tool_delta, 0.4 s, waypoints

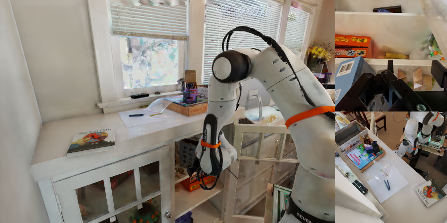R 140 619 797, -19 92 34, -84 2 -54, 59. Camera 697, -1 29 96, 100 2 0

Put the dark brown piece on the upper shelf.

R501506430497504499529
